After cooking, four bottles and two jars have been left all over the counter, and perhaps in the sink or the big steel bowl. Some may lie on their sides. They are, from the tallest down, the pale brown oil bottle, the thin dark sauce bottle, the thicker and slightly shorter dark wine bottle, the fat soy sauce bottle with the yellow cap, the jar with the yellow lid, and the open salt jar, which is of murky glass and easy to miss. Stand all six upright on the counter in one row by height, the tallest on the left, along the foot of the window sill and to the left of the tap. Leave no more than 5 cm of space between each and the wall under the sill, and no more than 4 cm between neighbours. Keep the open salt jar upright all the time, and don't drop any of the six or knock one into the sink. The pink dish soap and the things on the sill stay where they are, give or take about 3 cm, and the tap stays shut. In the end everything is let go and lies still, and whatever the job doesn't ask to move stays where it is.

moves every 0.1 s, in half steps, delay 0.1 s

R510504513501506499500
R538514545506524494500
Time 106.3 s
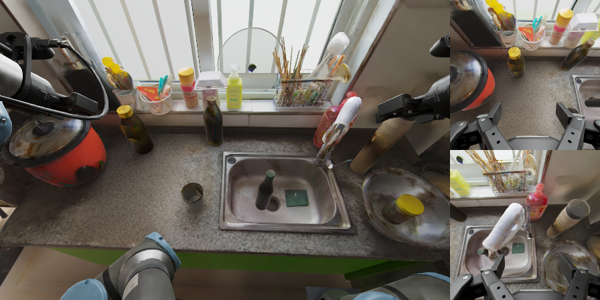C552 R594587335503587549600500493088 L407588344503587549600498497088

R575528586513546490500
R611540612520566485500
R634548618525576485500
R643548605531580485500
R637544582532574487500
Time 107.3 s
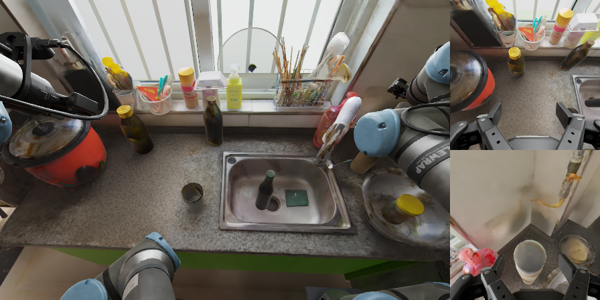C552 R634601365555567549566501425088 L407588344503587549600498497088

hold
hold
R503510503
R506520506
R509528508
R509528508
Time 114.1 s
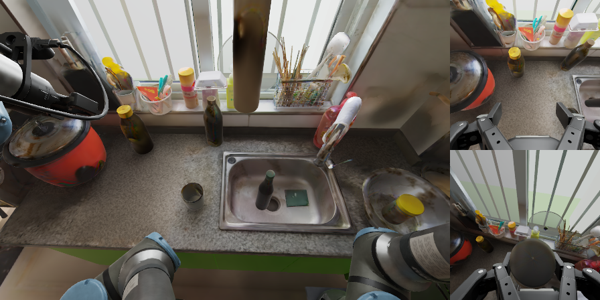C552 R502514359482570569597501525066 L407588344503587549600498497088

R328642612500484500490
R338656611500482500490
R355664605501482501490
R370670600500484500490
R389672593501484501490
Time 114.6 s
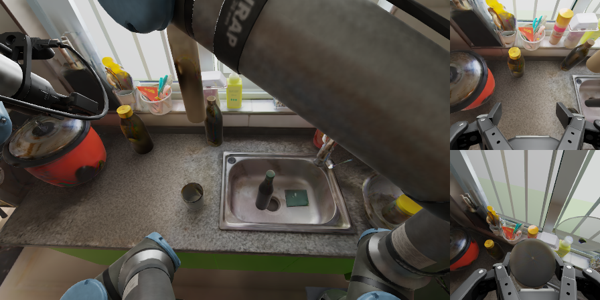C552 R466548384473570566593501538066 L407588344503587549600498497088

R404670585501484501490
R422666575501484501490
R435656565503486500490
R450646555503488500490
R460628545504488501490
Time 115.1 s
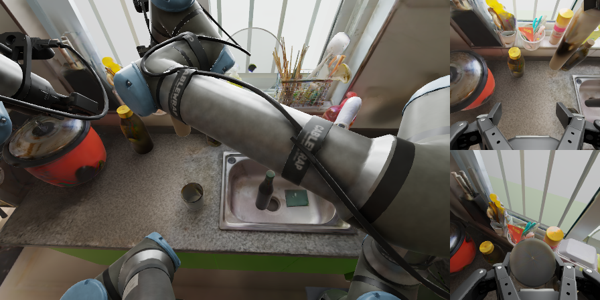C552 R446585401465569563588501548066 L407588344503587549600498497088

R472610534501490501490
R479590527503492500490
R488566519
R492542511501496501490
R497518503
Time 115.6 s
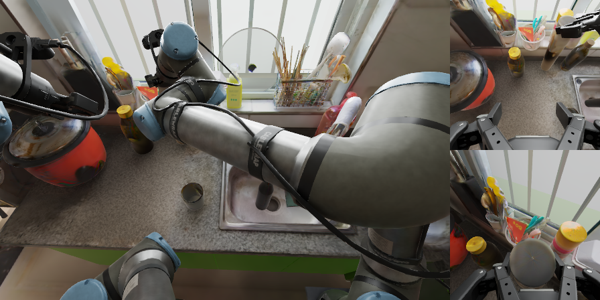C552 R441606408461568562585500553066 L407588344503587549600498497088

R500506500
hold
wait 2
R492504506
R485510513
R478516520
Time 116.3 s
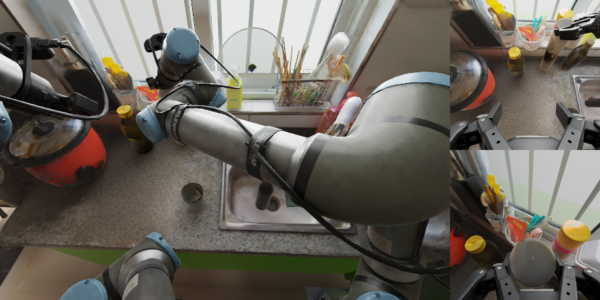C552 R440608409460568562584501554066 L407588344503587549600498497088

R481516517
R485516513
R489518509
R492514506
R496510504
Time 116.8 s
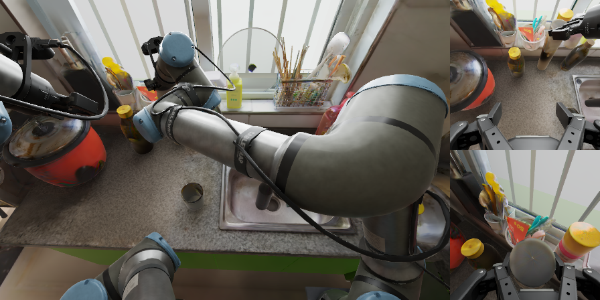C552 R437612412460568562584501554066 L407588344503587549600498497088

R499504501500500500518
R499504501500500500518
R500504500500500500518
R500504500499500499513
R504498493
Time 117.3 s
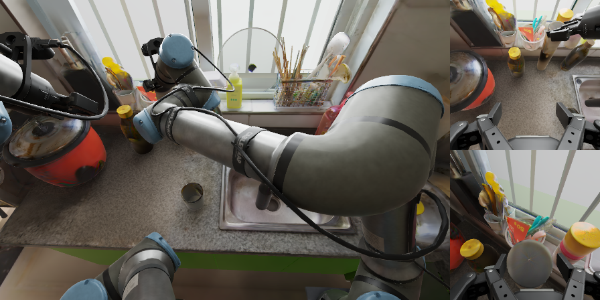C552 R437612412459567562584501554083 L407588344503587549600498497088

R508490489
R517478477500498500500
R521468470497494500500
R523466464496490501500
R523468467493488502500
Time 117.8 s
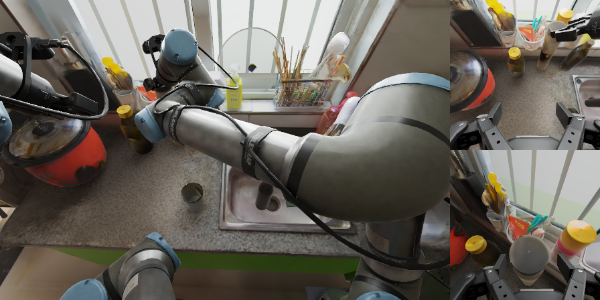C552 R439608408458568560583501556084 L407588344503587549600498497088

R517484480496492501500
R508492491
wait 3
R511494500
R544478498499504499500
R595456494499510499500
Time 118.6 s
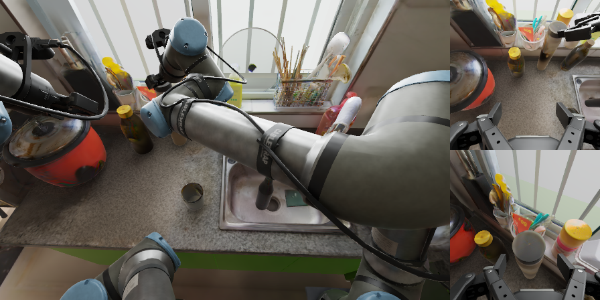C552 R443605405455569557580503559084 L407588344503587549600498497088

R647436483497516497500
R692422471497520497500
R728418453496522496500
R756420433496526496500
R774432408494528494500
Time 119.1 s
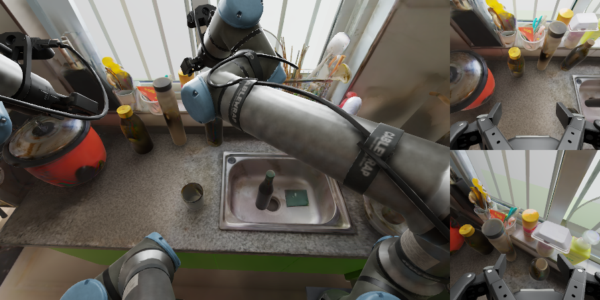C552 R481590399465572560588502548084 L407588344503587549600498497088

R781446384494532494500
R681472419497520497500
R678486408496522499500
R690502386494522497500
R754512334493532496500
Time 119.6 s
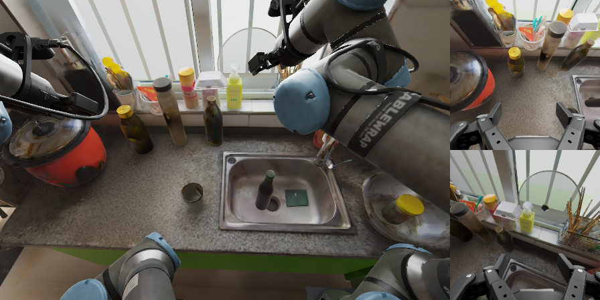C552 R531581378479575563595501531084 L407588344503587549600498497088

R726532332496530496500
R698548338494528497500
R668558348494526497500
R637560366494522497500
R604558389496520499500
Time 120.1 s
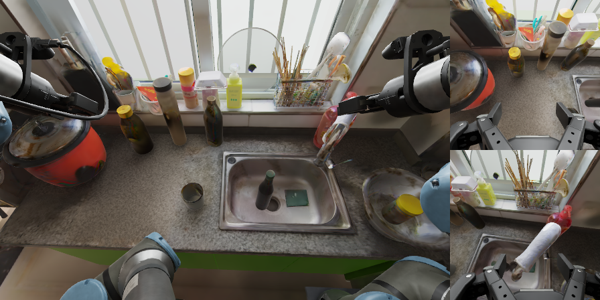C552 R578589342495578562600500509084 L407588344503587549600498497088

R573548418497514497500
R543532450499510499500
R521514478
R506504494
hold
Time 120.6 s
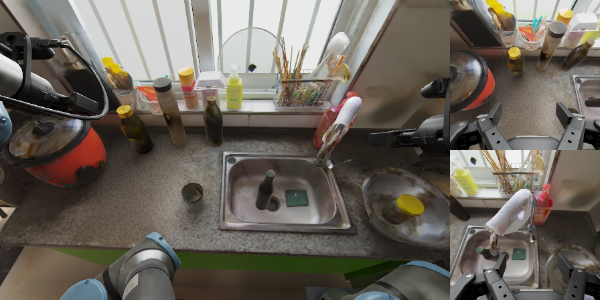C552 R591597328501579561600499500084 L407588344503587549600498497088

hold
hold
hold
R511512505496506501500
R539546518492526506500
R584594528485554510500
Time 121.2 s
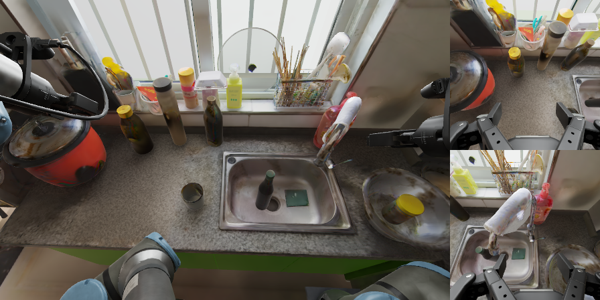C552 R592598328502580560600499497084 L407588344503587549600498497088

R628644526479582513500
R666676504476600513500
R683694468476608516500
R684694433479608516500
R662678406482598513500
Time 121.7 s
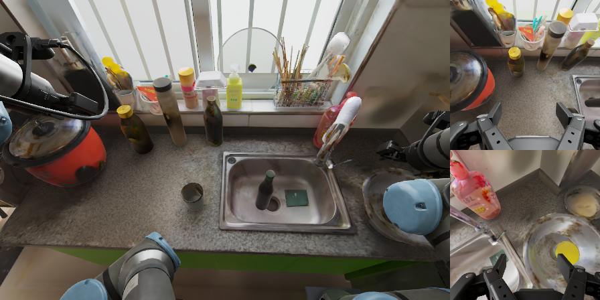C552 R624633328527589536576503435084 L407588344503587549600498497088

R624644406486580509500
R576592429492552506500
R533540465497524503500
R507510490
hold
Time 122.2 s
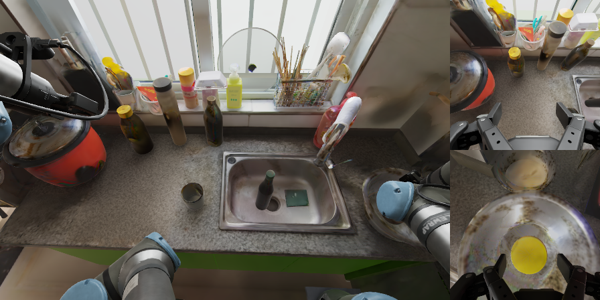C552 R645657313533593514538500408084 L407588344503587549600498497088

hold
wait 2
R500512503
R499524504
R496532504
R500532503
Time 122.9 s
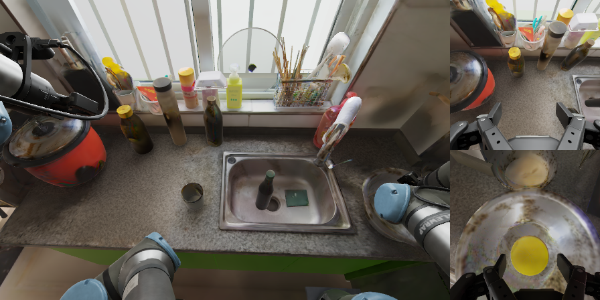C552 R645659314533593514538500408084 L407588344503587549600498497088

R503532503
R509532503
R506532503
R506526503
R504522501
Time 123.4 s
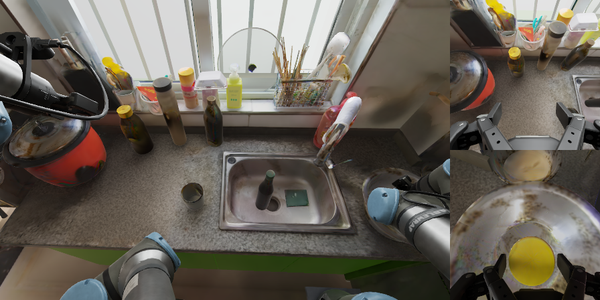C552 R645666314533593514538500408084 L407588344503587549600498497088

R504516501
R501512499
R500508500
R500504500500500500460
R500502500500500500460
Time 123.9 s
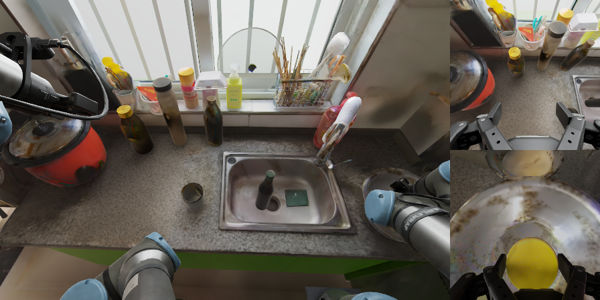C552 R646669314533593514538500408083 L407588344503587549600498497088

R500500500499500501460
R500500500499500501460
R500500500500500500460
R500500500500500500460
R497482500
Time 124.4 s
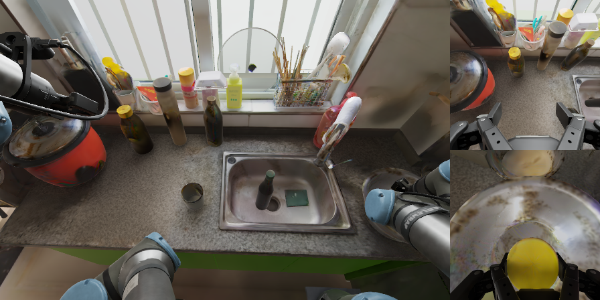C552 R646669314533593514538500408072 L407588344503587549600498497088

R496466499
R486436497
R479420496
R457398492
R442390488
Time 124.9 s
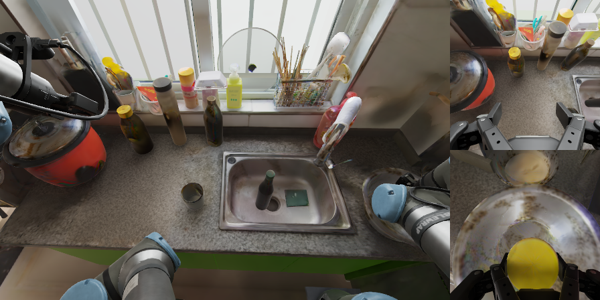C552 R643658313533594513538500408072 L407588344503587549600498497088

R423388484
R419390483
R412398482501498499490
R409400479501496499490
R405406478501494499490
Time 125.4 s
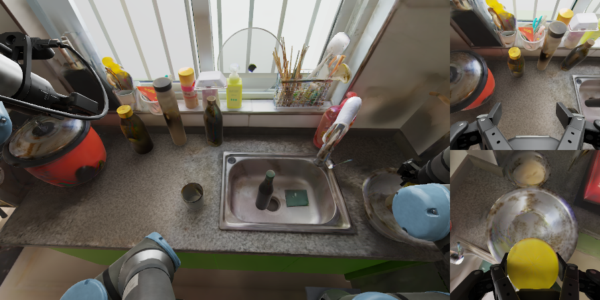C552 R626635309533593513539500408071 L407588344503587549600498497088

R405406478501494501490
R401408479
R399410478501496501490
R395414477501496499490
R398416476501494499490
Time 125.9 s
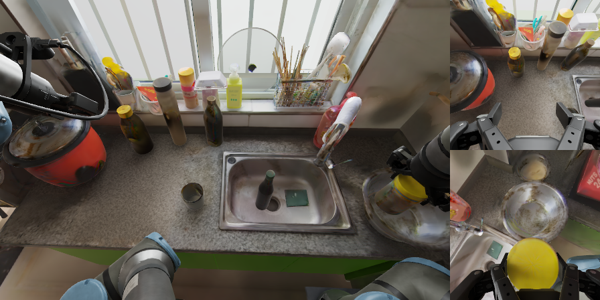C552 R603614304532593515542500409072 L407588344503587549600498497088

R395418477
R395420477501496501490
R408432478
R423444482500496500490
R459470491
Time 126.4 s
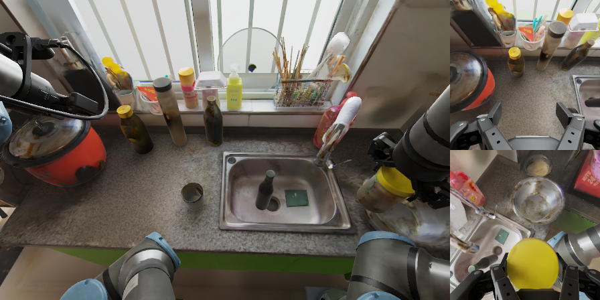C552 R581597299532593517545500411072 L407588344503587549600498497088

R480486498
hold
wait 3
R493498504
R473498519
R444498541500498503490
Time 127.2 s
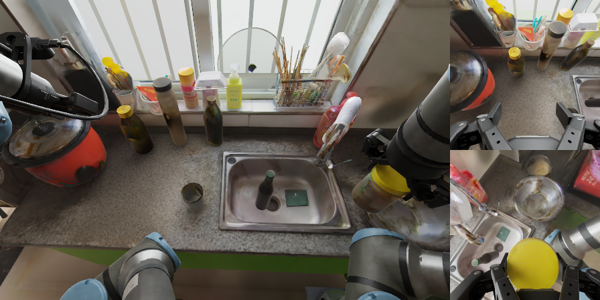C552 R577594298532593517546500411072 L407588344503587549600498497088

R415502568499496501490
R393508594499494501490
R379522620499494501490
R371538645500494503490
R374560668499492501490
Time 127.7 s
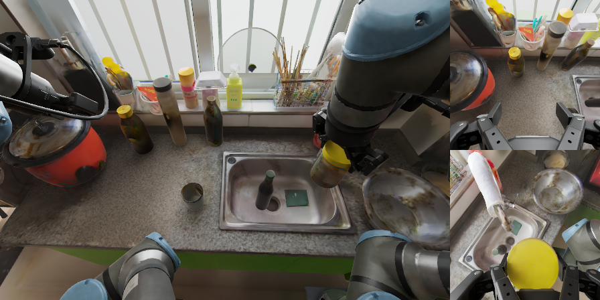C552 R555597317530594517549500413072 L407588344503587549600498497088

R381582688500492500490
R398608699500492500490
R418628707500492500490
R442648705501492499490
R466658697501492499490
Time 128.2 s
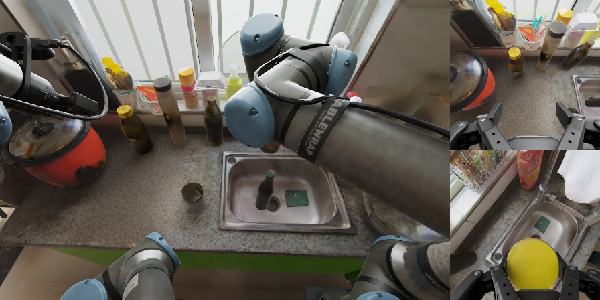C552 R531619360528594519554500416072 L407588344503587549600498497088

R488666680501492499490
R507662660500492497490
R521650634500494497490
R525628607
R526600577501498499490
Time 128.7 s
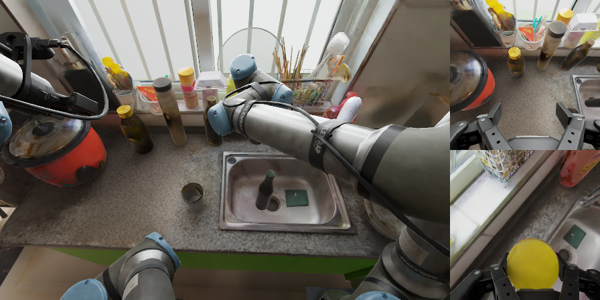C552 R530654397529593521559500419072 L407588344503587549600498497088

R516564546
R509528520
R503506506
hold
hold
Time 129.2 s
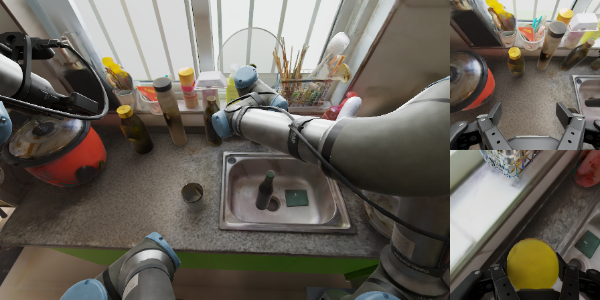C552 R533665405529593521560500420072 L407588344503587549600498497088

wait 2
R503510503
R506522506
R506522506
R504520504
R501516501
R501516501
R501512499
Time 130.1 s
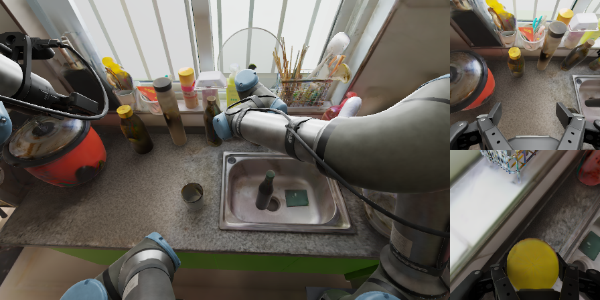C552 R533669406529593522560500420072 L407588344503587549600498497088

R501508499500498500516
R501506499500498500516
R501504499500500500516
R501500499500500500512
R497486494
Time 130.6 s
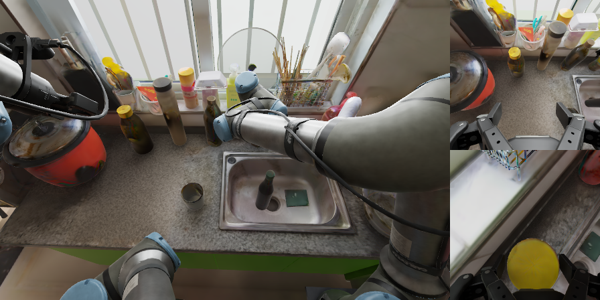C552 R533670406529593522560500420087 L407588344503587549600498497088

R494470492
R494442483
R498424479
R508400469
R518390461
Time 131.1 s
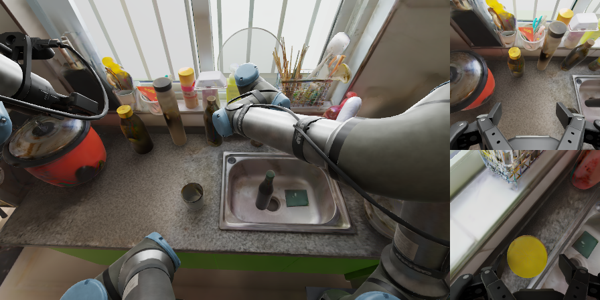C552 R533660403529593522560500420087 L407588344503587549600498497088

R529382458
R536386457
R544388457
R549390455
R551390455
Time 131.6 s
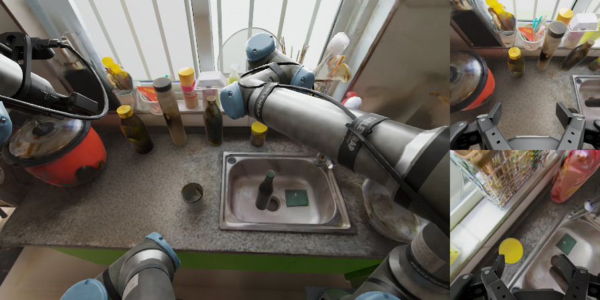C552 R541635394529593522560500420087 L407588344503587549600498497088

R551392455
R554396455510506510500
R556398457522510518500
R559398456530514526500
R559398456532512525500
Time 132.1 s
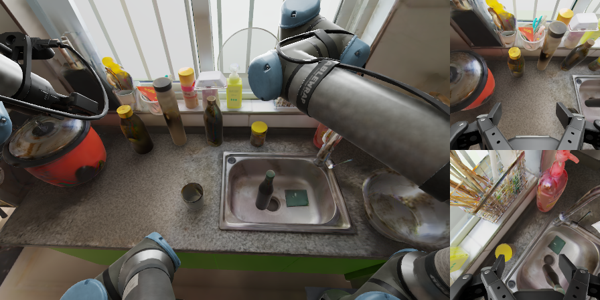C552 R553611384524593528557510418087 L407588344503587549600498497088

R561400456530514523500
R563402455530512523500
R564402456527512524500
R566402455527512524500
R566402455526512522500
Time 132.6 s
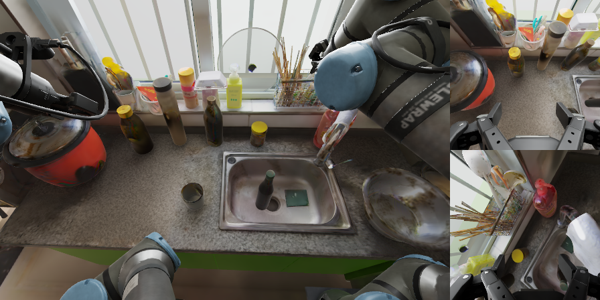C552 R567589374510587548544539419087 L407588344503587549600498497088

R567402453526512522500
R557418461522508518500
R547432468517508514500
R527464484510504507500
R513484493
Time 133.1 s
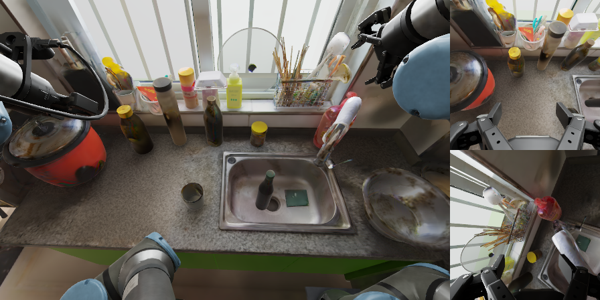C552 R580570366503579561531558425087 L407588344503587549600498497088

hold
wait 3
L507512504500504500500
L526542514496514501500
L558590526492530503500
L592636528487544504500
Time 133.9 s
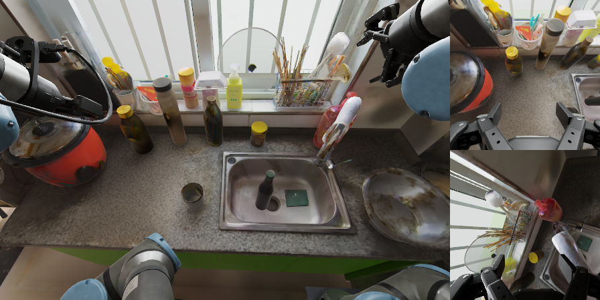C552 R581569365503578562531559425087 L409592345505588548600499492088

L626672522486554506500
L651692501485562507500
L666702474483566509500
L669698443483566509500
L655684419486562509500
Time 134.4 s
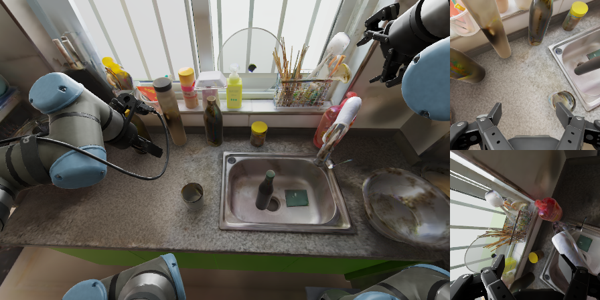C552 R581569365503578562531559425087 L440632345518593532586500450088

L631656410489554509500
L597620416492542509500
L558574442494526506500
L525534471497512503500
L504508493
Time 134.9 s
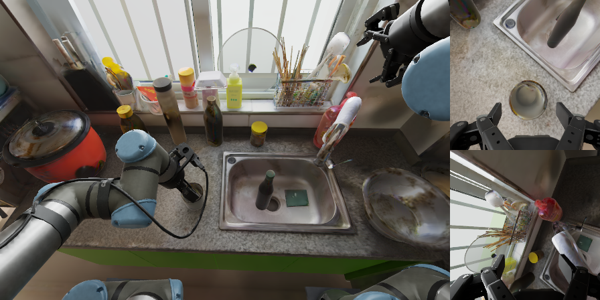C552 R581569365503578562531559425087 L464660329521596518565500424088

L500500500
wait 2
L500512503
L499524507
L500528508
L500528506
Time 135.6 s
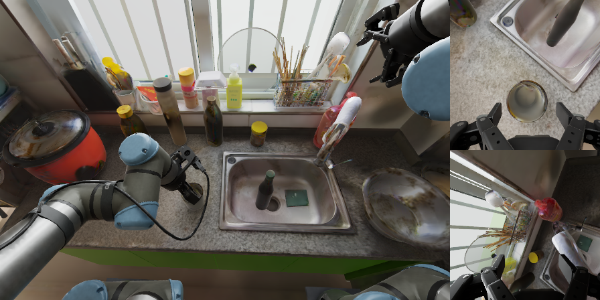C552 R581569365503578562531559425087 L464663329521596517564500423088

L503530503
L504536501
L506534503
L506532503
L504526501
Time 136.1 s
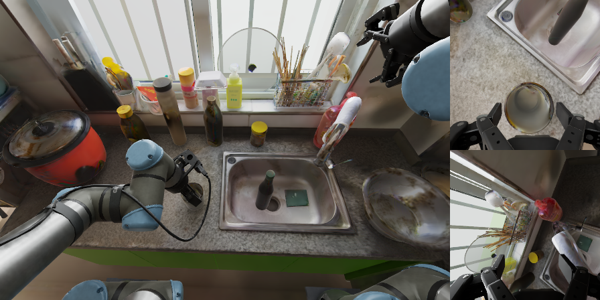C552 R581569365503578562531559425087 L465670330521596517564500423088

L503522500
L500514500
L501510499
L500504500500500500460
L501502499500500500460
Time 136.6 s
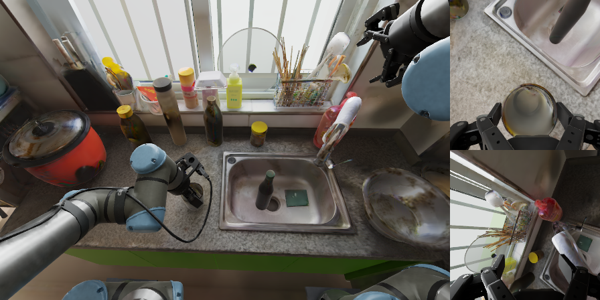C552 R581569365503578562531559425087 L465674331521596517564500423087

L500500500500500500460
L500500497500500500460
L499500499500500500460
L499500499500500500460
L509486503
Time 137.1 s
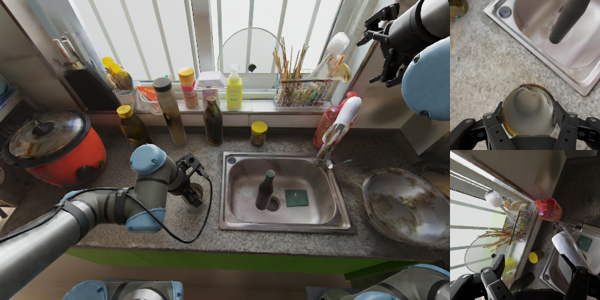C552 R581569365503578562531559425087 L465674331521596518564500423077

L517472503
L540450508500494500490
L554440510500486500490
L581426517501476499490
L592420519501470499490
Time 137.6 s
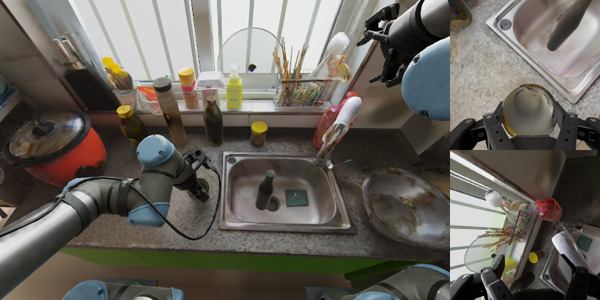C552 R581569365503578562531559425087 L472665332520596518568500427077

L604416522500470500490
L605418521500472500490
L605420521500474500490
L606422519500476500490
L608422521500478500490
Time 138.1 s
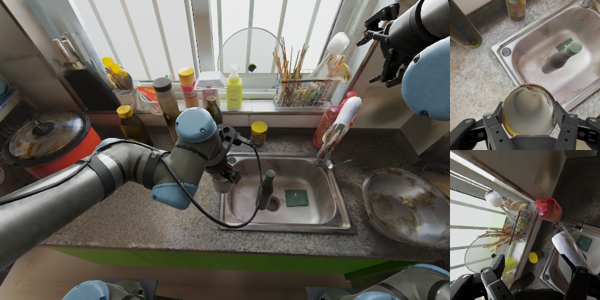C552 R581569365503578562531559425087 L495647336516596523582500443077

L608424521500480500490
L592434517500484500490
L577446516500486500490
L543470508500492500490
L518488504
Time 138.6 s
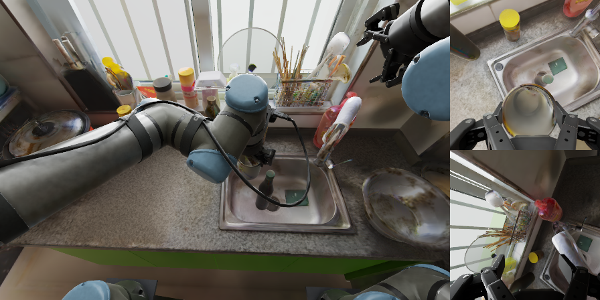C552 R581569365503578562531559425087 L516632340513596524589500455077

hold
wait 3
L509500511500504500490
L529504539500510500490
L561514578500520500490
L588530616499528501490
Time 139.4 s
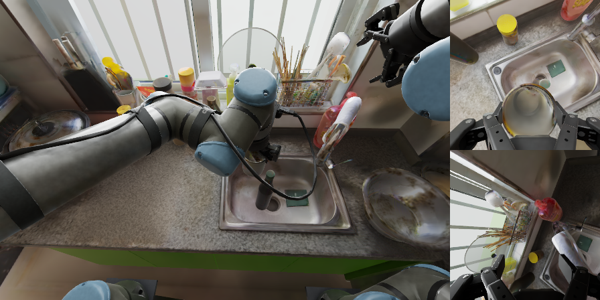C552 R581569365503578562531559425087 L520632344513596524588500452077

L610552642499534501490
L620574658499538501490
L623598663500540500490
L616616656500542500490
L604626639501540499490
